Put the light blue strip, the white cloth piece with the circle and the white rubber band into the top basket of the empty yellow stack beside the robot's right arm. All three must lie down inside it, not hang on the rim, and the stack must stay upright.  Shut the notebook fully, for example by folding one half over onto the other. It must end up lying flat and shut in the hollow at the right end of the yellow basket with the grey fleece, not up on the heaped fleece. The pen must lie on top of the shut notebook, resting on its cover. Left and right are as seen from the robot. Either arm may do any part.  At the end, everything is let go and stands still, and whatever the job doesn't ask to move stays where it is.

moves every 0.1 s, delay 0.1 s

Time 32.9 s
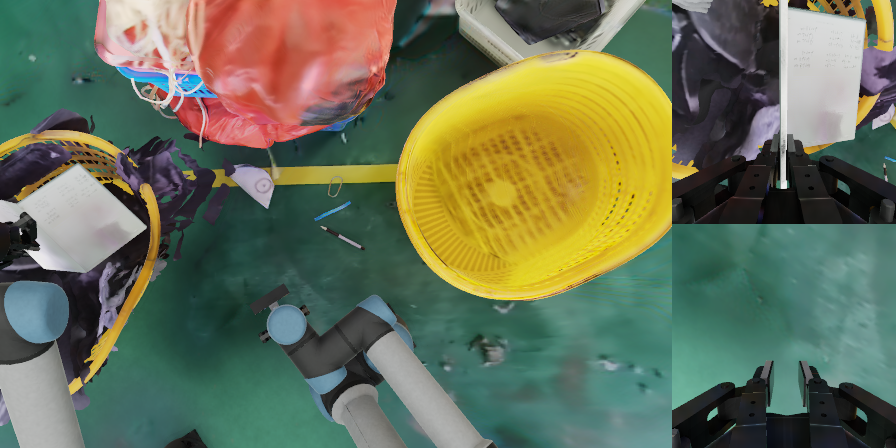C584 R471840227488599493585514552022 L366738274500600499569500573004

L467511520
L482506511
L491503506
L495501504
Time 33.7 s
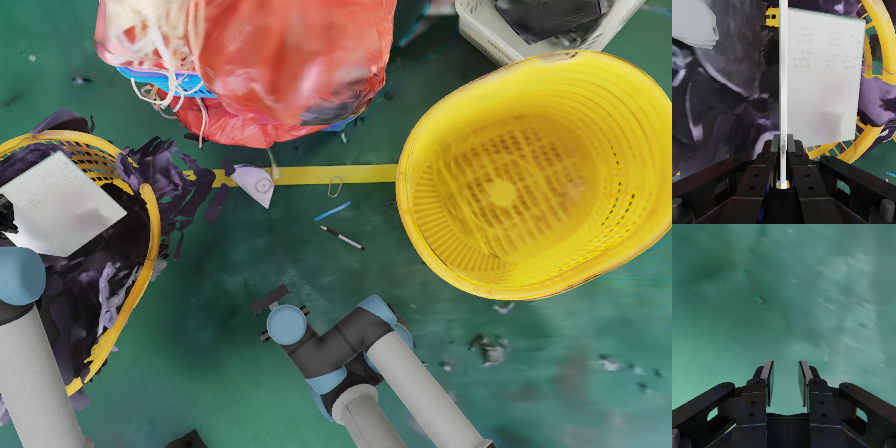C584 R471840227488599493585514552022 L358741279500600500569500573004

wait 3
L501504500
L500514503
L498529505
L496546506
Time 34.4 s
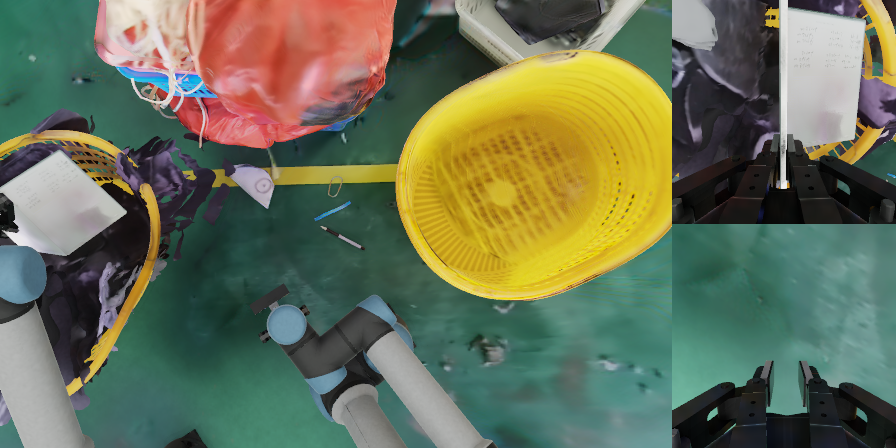C584 R471840227488599493585514552022 L358743280500600499569500573004

L494563506
L493578502
L492590497
L493596490
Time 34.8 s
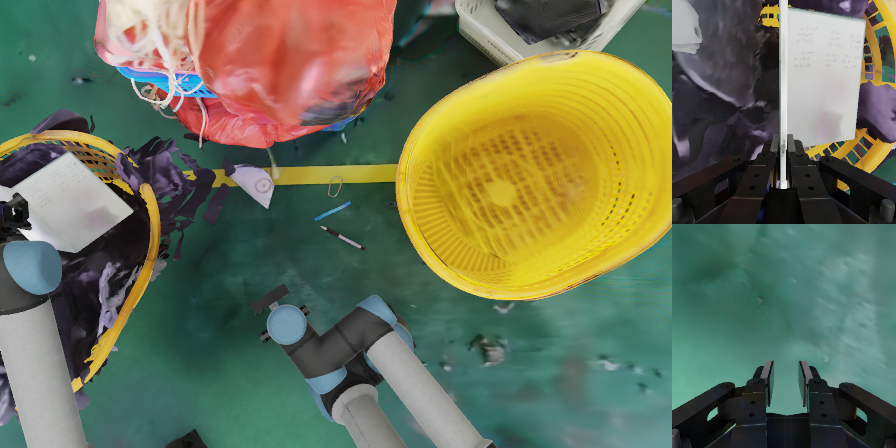C584 R471840227488599493585514552022 L356759282500600499569500573004

L494596484
L495590479
L496577478
L497558480
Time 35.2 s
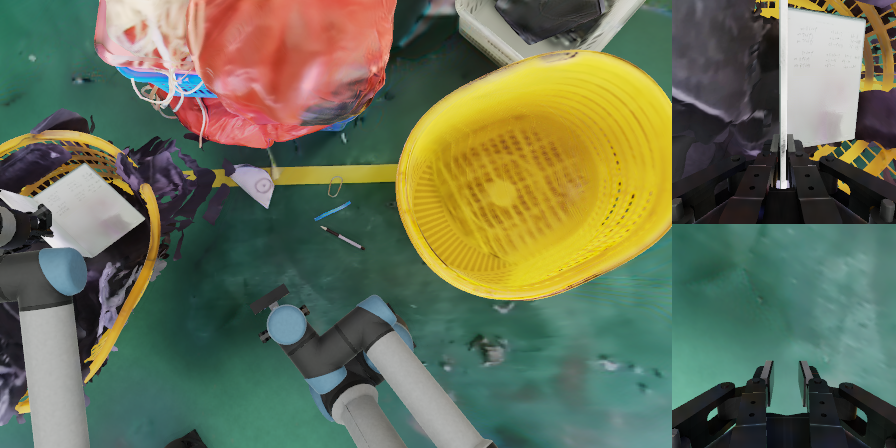C584 R471840227488599493585514552022 L355782279500600499569500573004

L499538485
L499522490
L500510493
L500504496
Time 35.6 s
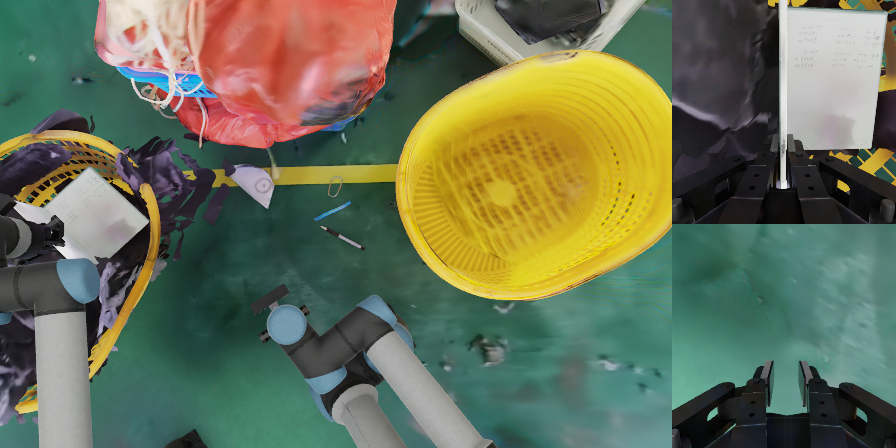C584 R471840227488599493585514552022 L354791276500600499569500573004

L500501497
L500500497
L500499498
L500499498
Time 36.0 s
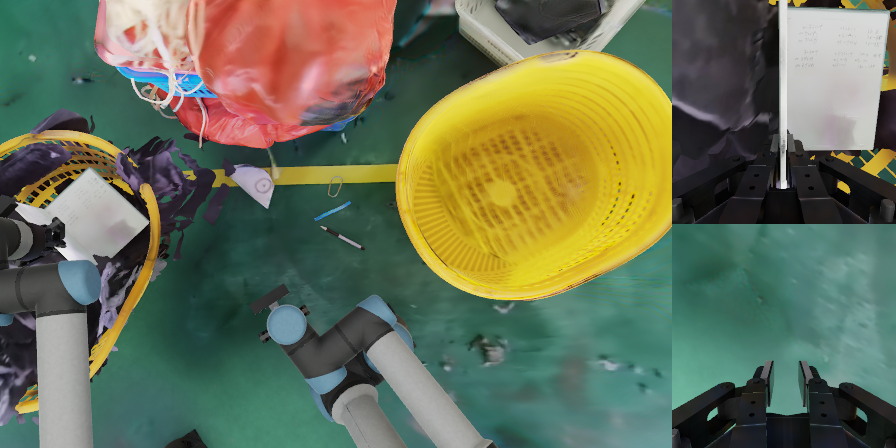C584 R471840227488599493585514552022 L354791275500600500569500573004

hold
L500500500
L500501500
L500503500
L500504500
L500504501
L500503501
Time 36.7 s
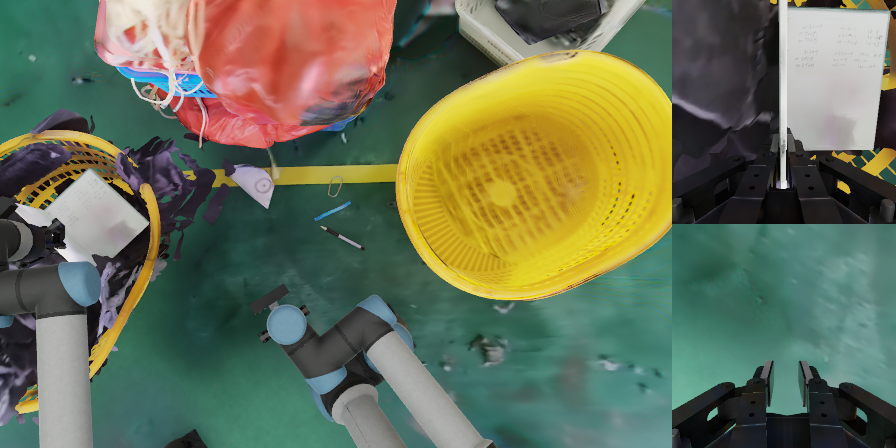C584 R471840227488599493585514552022 L354792275500600500569500573004

L500503501
L501504501
L501505501
L501505501
L500505501
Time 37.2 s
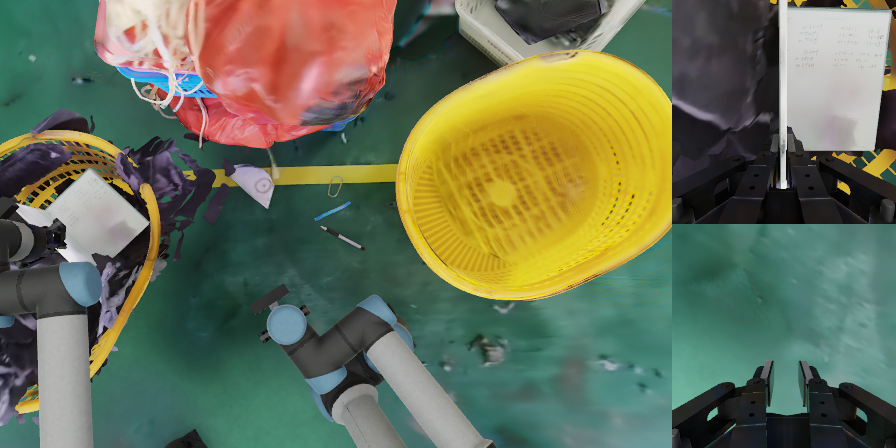C584 R471840227488599493585514552022 L354792275500600500569500573004

L500505501
L500505501
L501505501
L501505501
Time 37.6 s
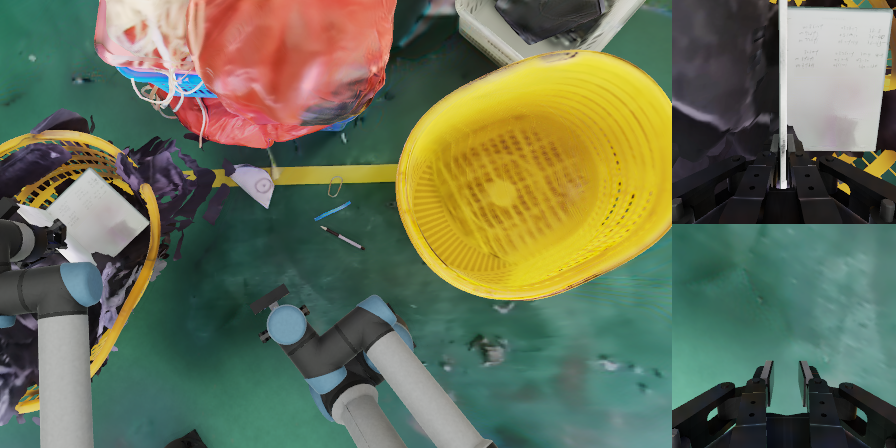C584 R471840227488599493585514552022 L354793275500600500569500573004

L501506501
L501505501
L500505501
L500505501
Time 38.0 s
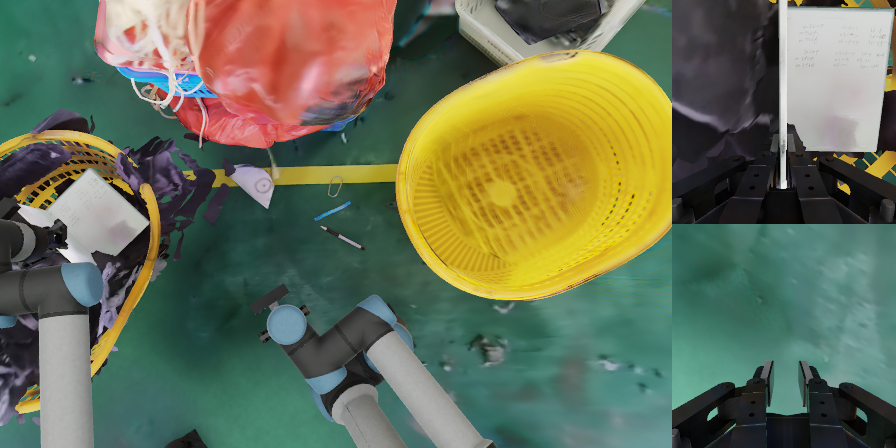C584 R471840227488599493585514552022 L354794275500600500569500573004

L500505501
L501505501
L501506501
L501506501
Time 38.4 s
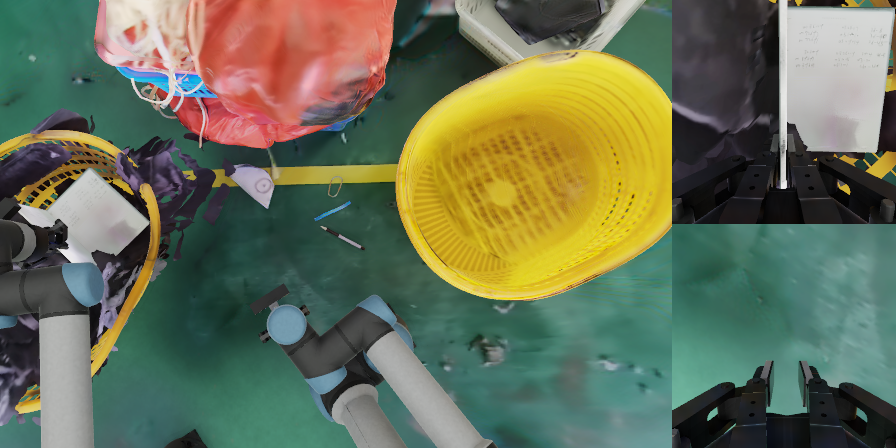C584 R471840227488599493585514552022 L354794275500600500569500573004

L501506501
L500506501
L500505501
L500504501
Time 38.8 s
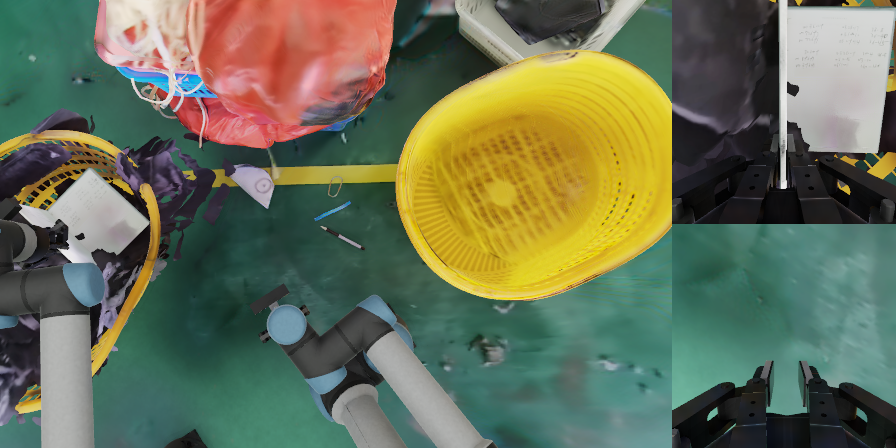C584 R471840227488599493585514552022 L354795275500600500569500573004

L501504501
L501504501
L501503501
L500500500
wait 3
L504497504500500500531
L508495508500500500531
L511493512501500500531
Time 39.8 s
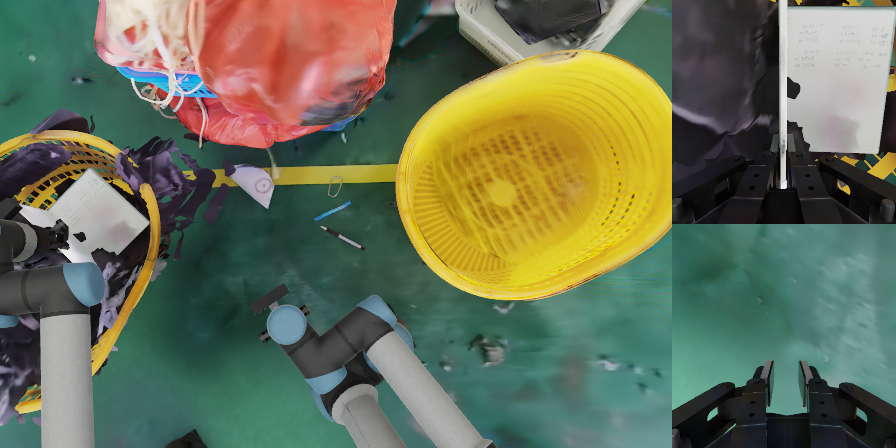C584 R471840227488599493585514552022 L354795275500600500569500573004

L514492515501500500531
L514492515501500500519
L515493516501500499500
L516495517502500499500
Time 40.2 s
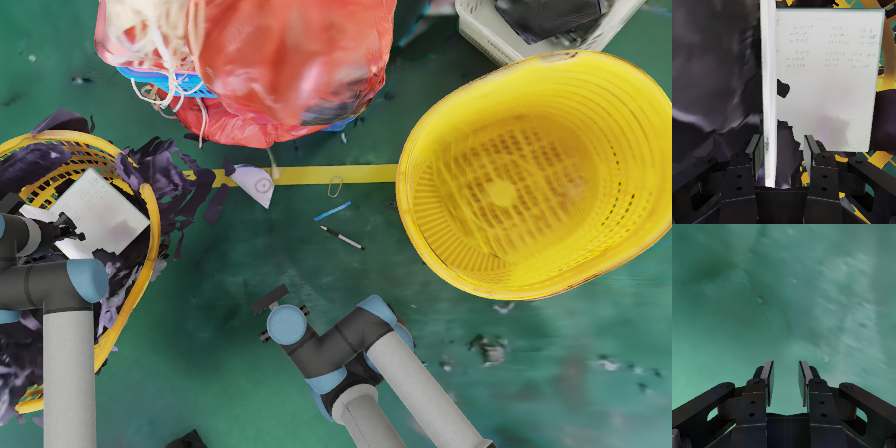C584 R471840227488599493585514552022 L357793278500600500569500573035

L517495518
L514496516502501498500
L515497517
L515499517502500498500
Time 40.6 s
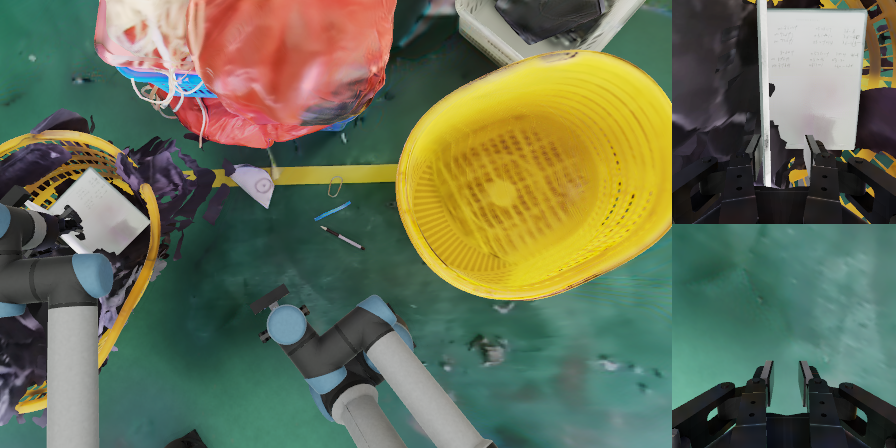C584 R471840227488599493585514552022 L361792282502600501569498573035

L517500518503500498500
L517500519503500498500
L514500516
L514502516
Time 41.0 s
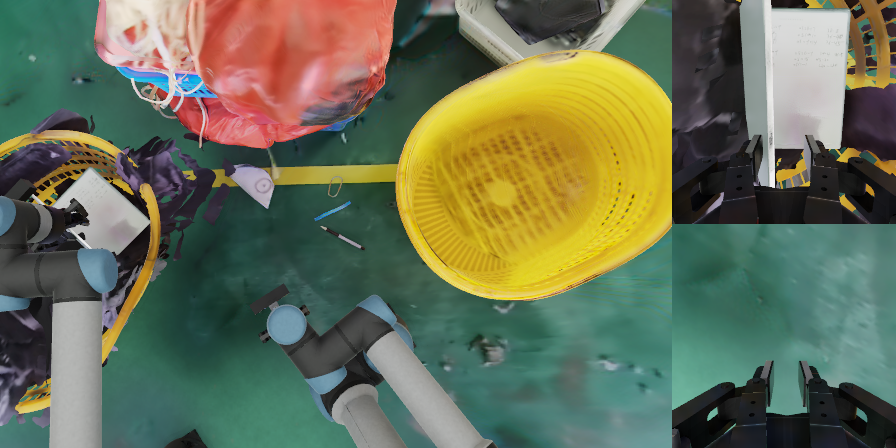C584 R471840227488599493585514552022 L364793285503600503569496572035

L514504516502500498500
L515506517503500498500
L516508518503500498500
L513506514
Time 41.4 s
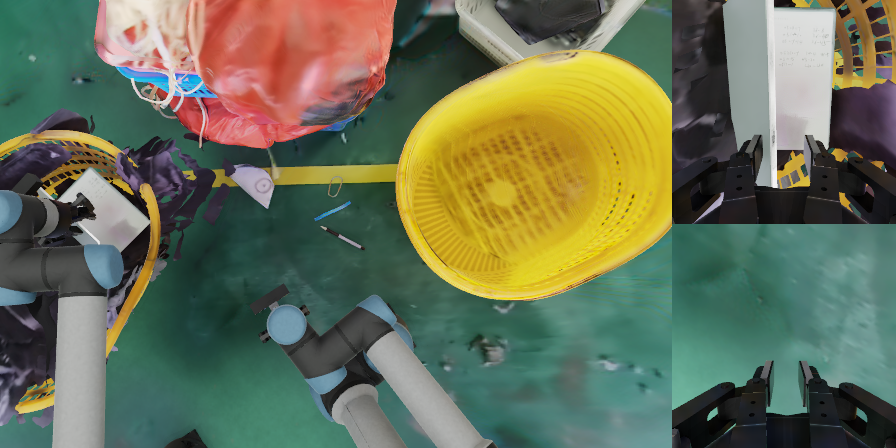C584 R471840227488599493585514552022 L367794289505600505569493572035

L513509514
L513511513502500499500
L514513514502500498500
L514514515502500498500
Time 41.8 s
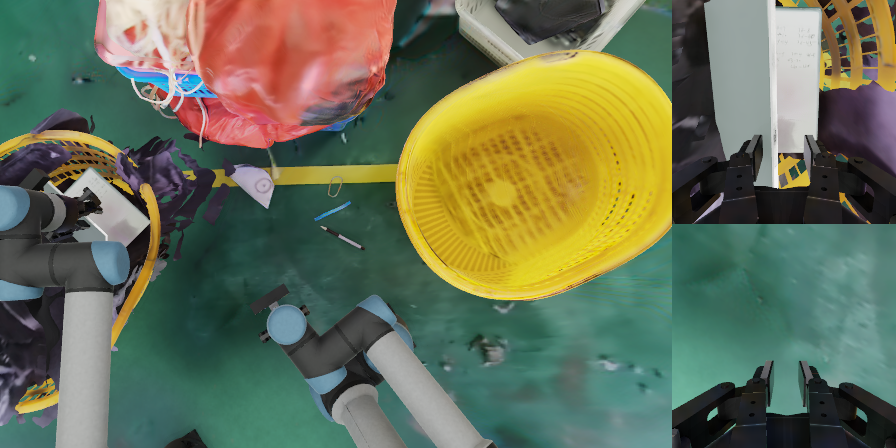C584 R471840227488599493585514552022 L370796292506600506569492572035

L512512512
L511513511502500498500
L511515511
L511517511502500498500
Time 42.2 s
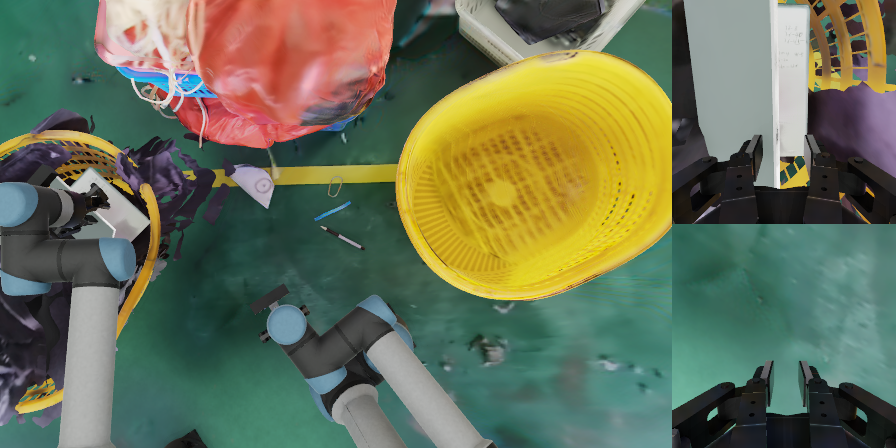C584 R471840227488599493585514552022 L373799295507599508568489572035

L512518512
L510515510
L509516509502500499500
L509517509502500498500
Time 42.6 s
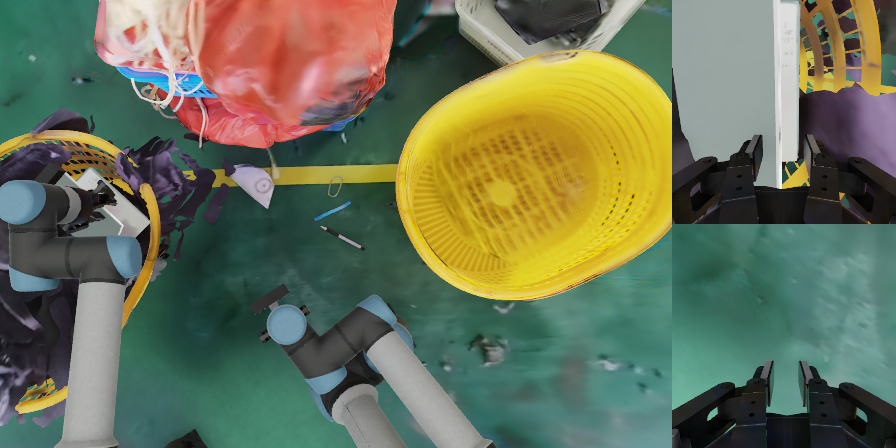C584 R471840227488599493585514552022 L375803297509599509568488572035

L509519509503500498500
L510521509503500498500
L508517507
L508517506
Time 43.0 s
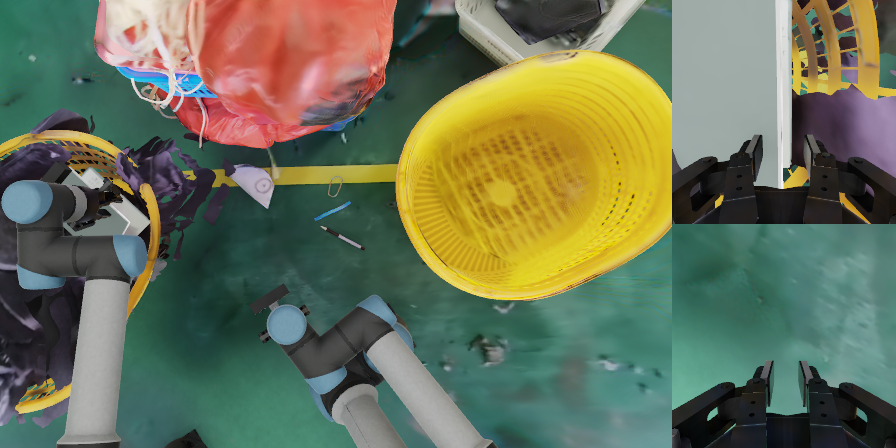C584 R471840227488599493585514552022 L377807299510599511568485572035

L507518506502500498500
L507521506
L506518505
L506520505502500498500
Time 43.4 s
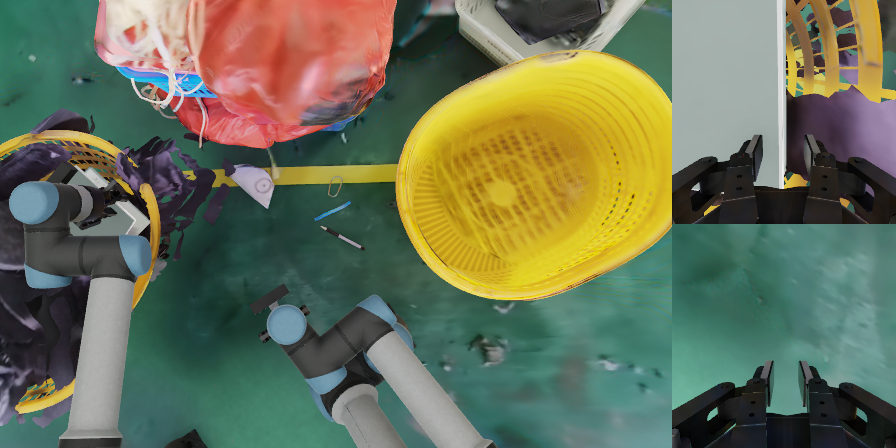C584 R471840227488599493585514552022 L378811300511599512568483572035

L505521504
L505520504
L504520503502501498500
L503519503
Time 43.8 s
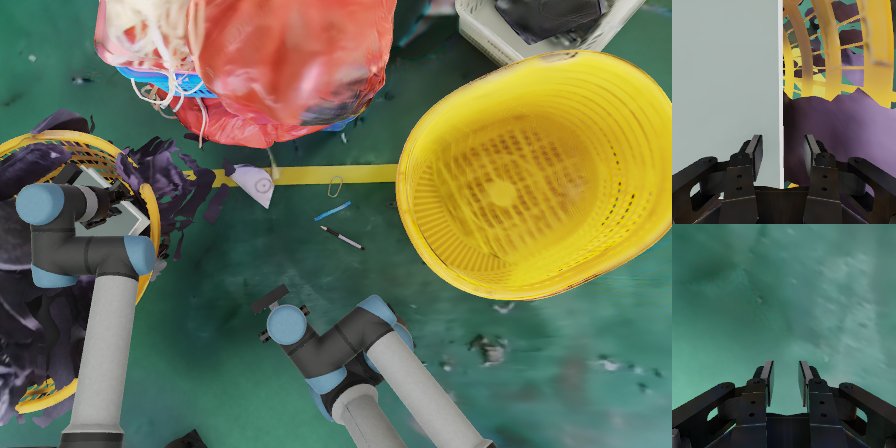C584 R471840227488599493585514552022 L379816301513598514567481571035

L503516502
L502514501
L501510500
L501507500
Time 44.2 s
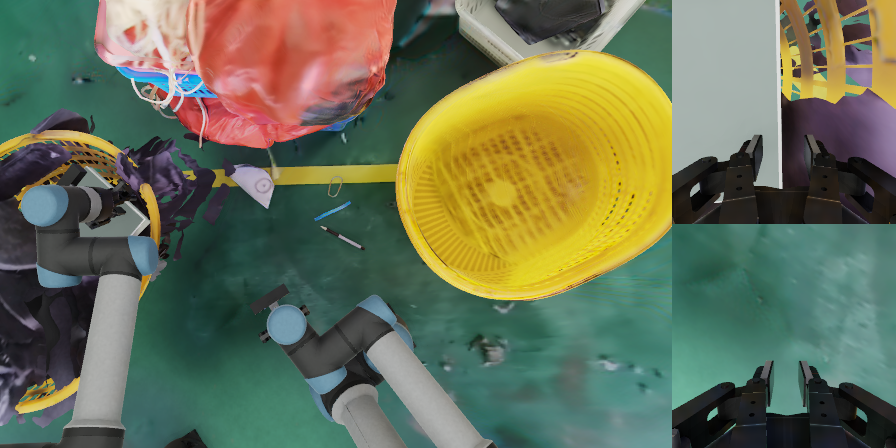C584 R471840227488599493585514552022 L380819302514598514568480571035

L500505500
L500503500
L500494499
L500485499
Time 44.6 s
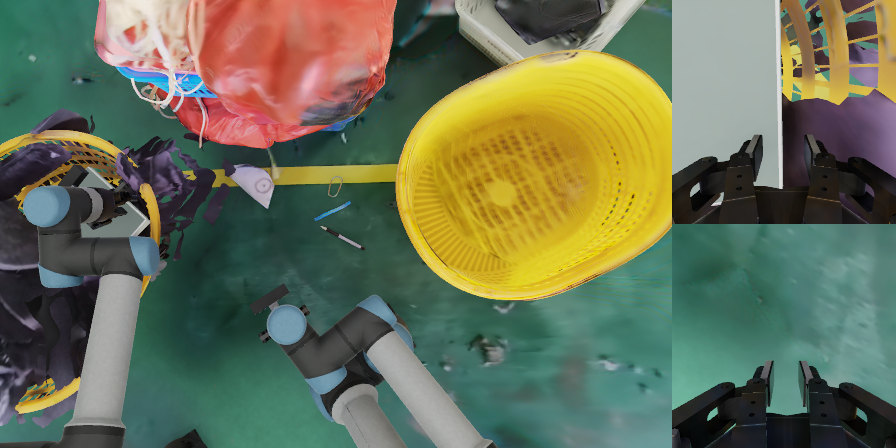C584 R471840227488599493585514552022 L380820302514598515568480571035

L498469492
L496455486
L493438477
L491426470
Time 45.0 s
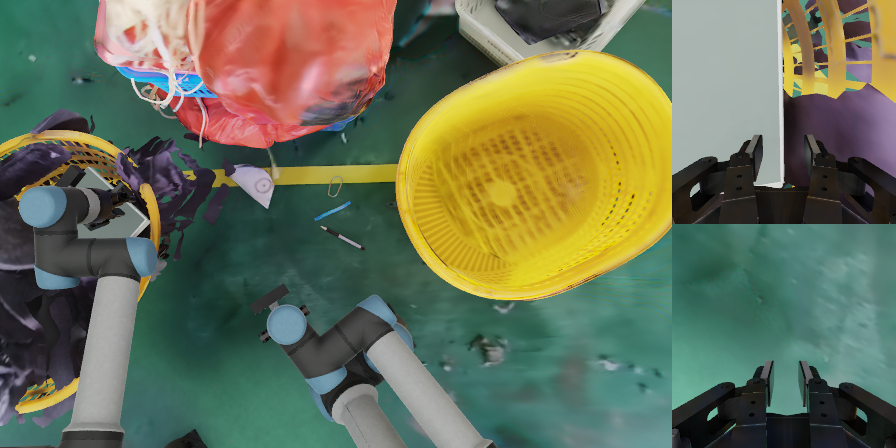C584 R471840227488599493585514552022 L379814300514598514568480571035

L489419464
L491434470
L491433467
L489434462
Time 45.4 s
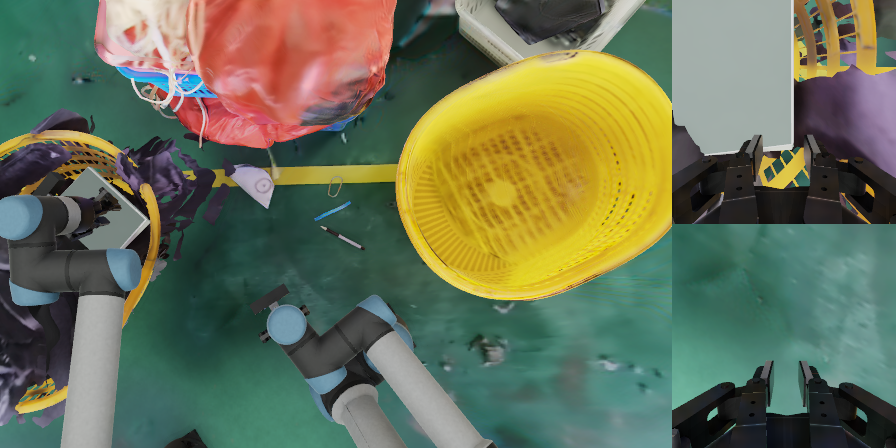C584 R471840227488599493585514552022 L377798292514598514568480571035

L488430454
L485428446
L488443456
L487444452
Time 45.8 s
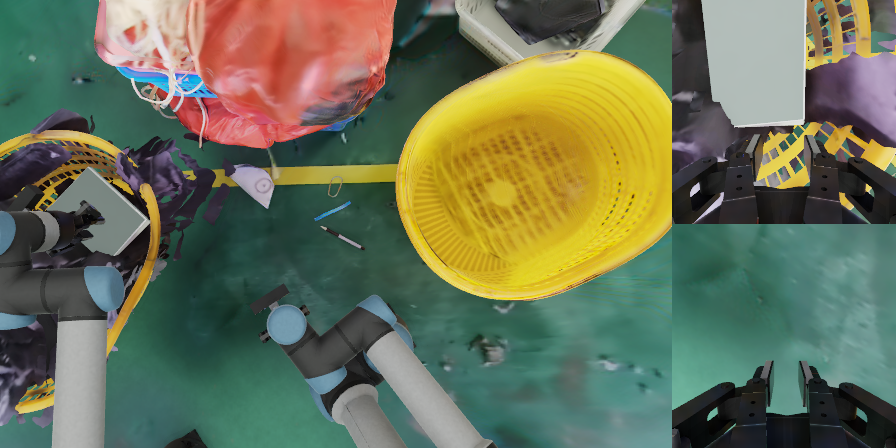C584 R471840227488599493585514552022 L374783282514598514568480571035

L486446447
L484443440
L482441433
L486453447
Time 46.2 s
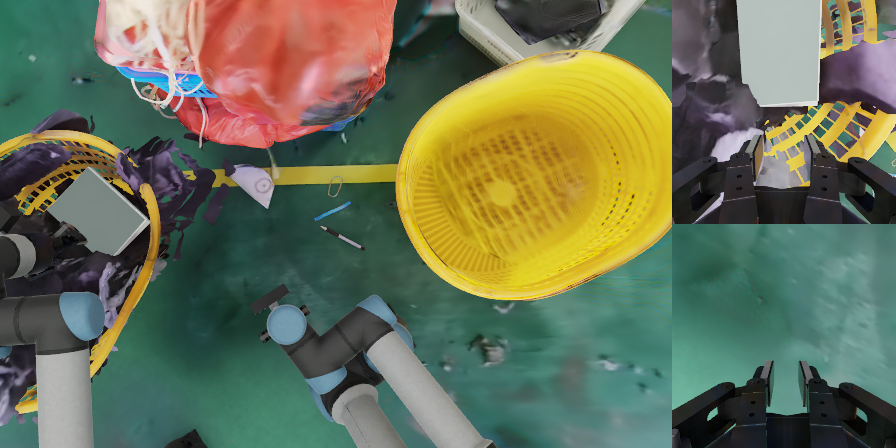C584 R471840227488599493585514552022 L370772269514598514568480571035

L485453444
L486456447
L486456446
L489465458
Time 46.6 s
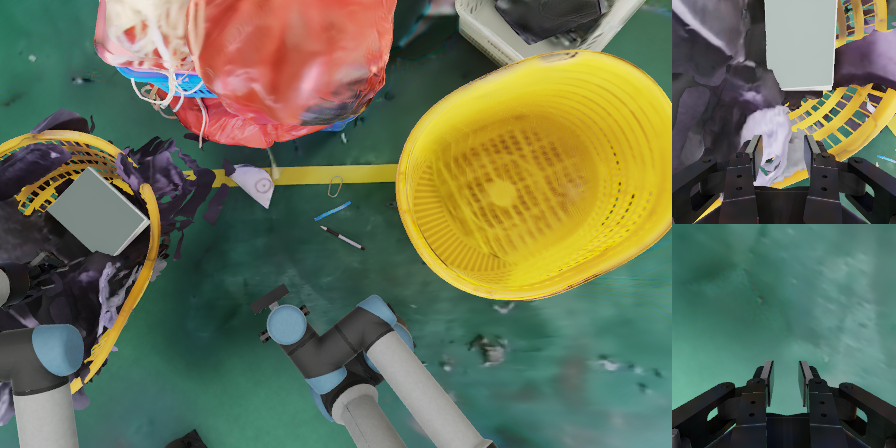C584 R471840227488599493585514552022 L366762257514598514568480571035

L493474471
L496483482
L498488490
L499492494
